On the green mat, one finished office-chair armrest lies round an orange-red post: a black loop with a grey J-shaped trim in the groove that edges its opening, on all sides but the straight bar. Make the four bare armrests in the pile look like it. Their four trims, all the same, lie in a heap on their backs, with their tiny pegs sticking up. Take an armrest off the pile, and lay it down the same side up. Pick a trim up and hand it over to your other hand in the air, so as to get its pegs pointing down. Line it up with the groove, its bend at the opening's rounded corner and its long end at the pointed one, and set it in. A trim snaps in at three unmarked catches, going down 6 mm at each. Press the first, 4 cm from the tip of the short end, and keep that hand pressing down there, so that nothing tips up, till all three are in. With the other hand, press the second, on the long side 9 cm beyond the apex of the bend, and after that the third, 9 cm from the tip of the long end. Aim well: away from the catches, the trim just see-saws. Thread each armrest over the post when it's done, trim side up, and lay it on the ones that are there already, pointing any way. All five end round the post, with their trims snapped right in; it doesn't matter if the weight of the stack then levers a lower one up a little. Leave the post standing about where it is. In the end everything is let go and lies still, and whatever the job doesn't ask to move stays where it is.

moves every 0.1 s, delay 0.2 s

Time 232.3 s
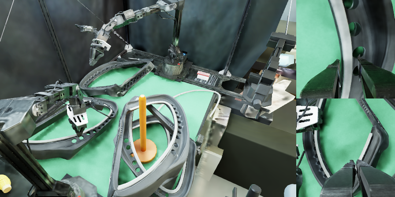C543 R433619440451560436447537576000 L427661373495599485555491417020

R482531485508506483500 L504480509
R482529485509507483500 L512478518
R483529485509506483500 L520479525502501500500
R487526484508505486500 L527486530
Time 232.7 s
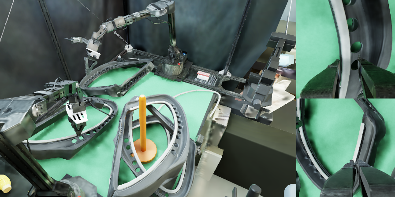C543 R427631436461576447466541584000 L428657375494599484556490418020

R490522485508505488500 L531493532
R492518485507504490500 L530496533501502501500
R495519484507503491500 L530499532
R496517485506503493500 L528500530
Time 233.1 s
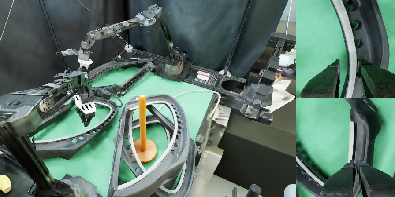C543 R422642432473586458481538590000 L437654384494599484556490417020

R497515486505503494500 L525499526
R498511487504502496500 L521498522
R499502490 L514497514
R500500491501500499500 L512498513501501499480
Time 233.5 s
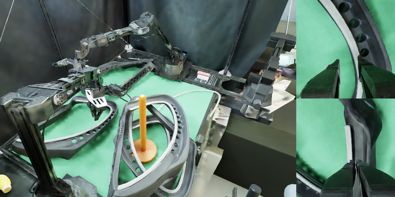C543 R421651429480592466490533594000 L444656393493598484555490417020

R500501492501500499500 L512499512501501499480
R500502492501500499500 L513500512501501500491
R500501491501500500500 L512499511
R501499491501500500500 L511498509
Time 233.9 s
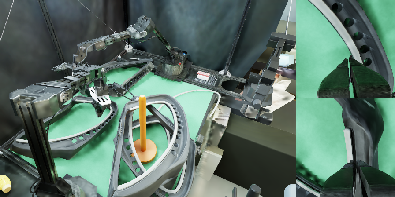C543 R420653428483593467493532594000 L447657396493598483555490417000

R501498492 L510497509
R501498493 L508498508
R501498494501499501500 L508500507
R500497494 L506500506
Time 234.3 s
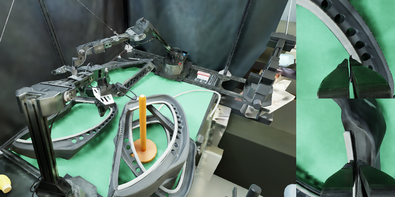C543 R420656427484594468494531595000 L449658398492598482555489417000

R501495494 L506497505
R501493494 L505495506503502499500
R501492495 L505495504502502499500
R501491495 L505495504
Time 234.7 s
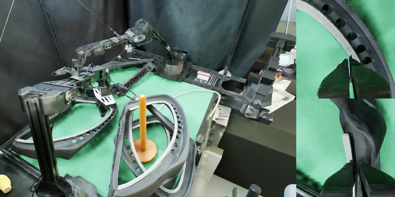C543 R420657427485594469495530595000 L449659398492598482555489417000

R502493496 L505495504
R500493497 L503495503
R499494500 L503496502
R499494500 L501498501
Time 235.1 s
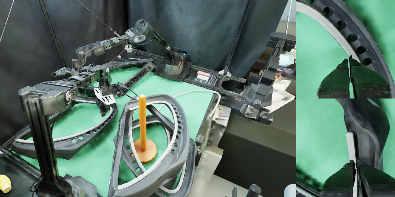C543 R421657426484594469494530595000 L450659399493598483554490417000

R500495499 L501498501
R500495500
R500496500
R500498500
hold
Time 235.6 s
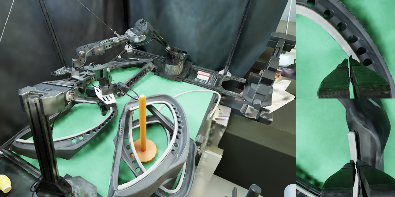C543 R421656426484594469493530595000 L450659399493598484554490416000

hold
R500502501
hold
R500502500
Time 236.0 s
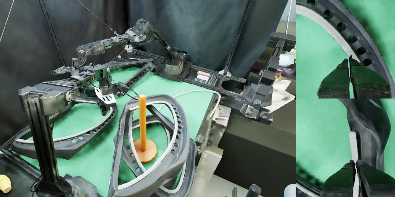C543 R420655425483594469493530595000 L450658399493598484554490416000

R500505499
R501509498
R502512498
R503515498
R503517498
R502518498
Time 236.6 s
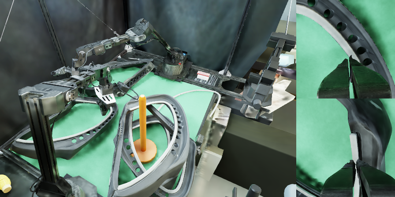C543 R420656425482593469493531595000 L450658399493598484554490416000

R502519499
R503520500
R503520500
R503518500
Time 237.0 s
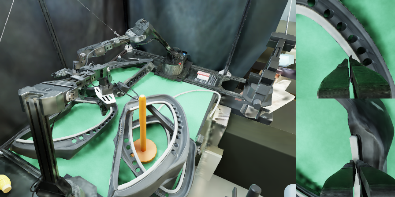C543 R420659424481593468494531595000 L450658399493598484554490416000

R503517500
R504517500 L500501500
R504516500501498498500 L500502500
R504516500501498498500 L500505500
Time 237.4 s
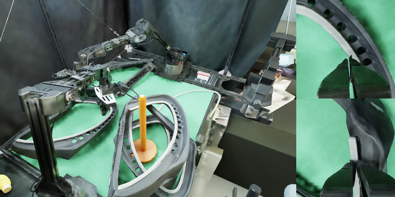C543 R420660424481593468494531595000 L450658399493598484554490416000

R503515500 L501509499
R503512500 L501513498
R502510501 L501518497499499501500
R503510500 L500521496
